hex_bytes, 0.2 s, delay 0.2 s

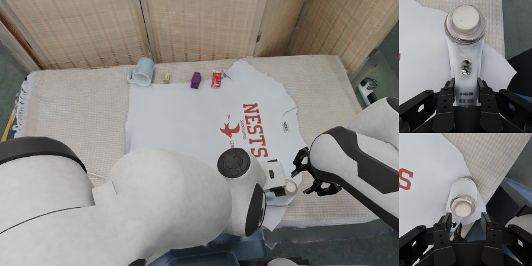R 292 684 196, -22 97 -12, 50 0 -87, 44. L 194 776 186, 38 92 3, 9 0 -100, 28. Camera 844, 0 89 46, 100 0 0

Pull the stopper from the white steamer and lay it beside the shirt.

7FE7FC8028068068047AA800800800800800800FE9
